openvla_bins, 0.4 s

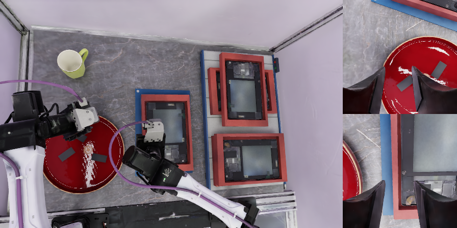R -86 112 788, -19 -48 86, 98 -2 20, 44. L -269 22 682, 55 -16 82, 35 94 -5, 40. Camera 900, 23 -13 -96

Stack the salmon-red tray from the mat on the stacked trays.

114 113 155 132 129 129 136 129 128 126 129 129 129 123
